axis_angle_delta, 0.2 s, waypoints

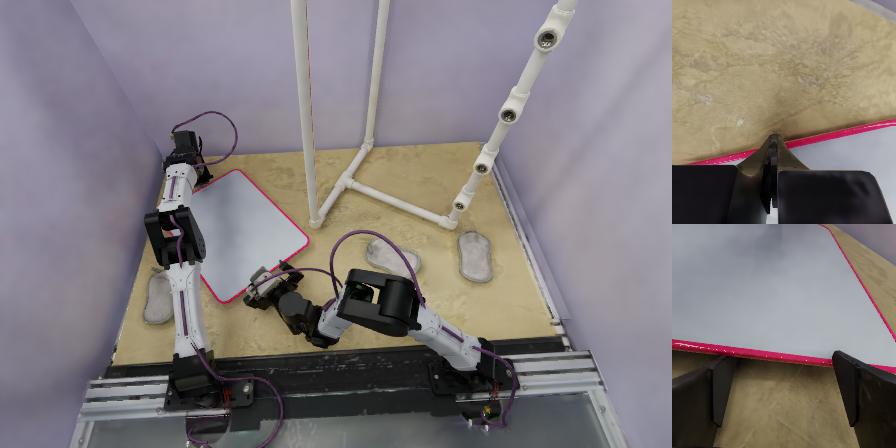R 283 182 34, 83 55 -7, 54 -77 34, 88. L 636 423 23, 60 27 -76, 41 -91 1, 0. Camera -158 10 915, 56 -2 -83, -5 -100 -2

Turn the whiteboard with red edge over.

right position: 1.2 0.1 1.9; rotation: 0.17 -0.55 -0.82 4.9; gripper: 8.9
left position: -1.7 -1.2 -2.1; rotation: -0.32 0.92 -0.24 5.6
